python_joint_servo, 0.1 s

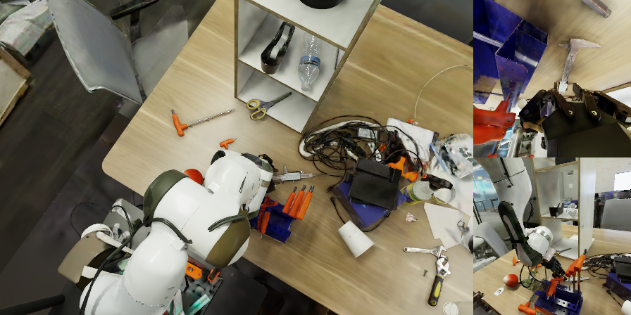R joints -3 40 -3 -121 -104 155 148, 558 -95 48, 34 -46 -82, 81 59 0, 40. Camera 251 -115 1345, 22 13 -97, 54 -84 1
arm.servo_j([-0.053, 0.697, -0.051, -2.119, -1.813, 2.705, 2.588])
arm.gripper.move(0.040)

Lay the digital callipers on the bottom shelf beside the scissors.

arm.servo_j([-0.049, 0.762, -0.048, -2.070, -1.836, 2.698, 2.624])
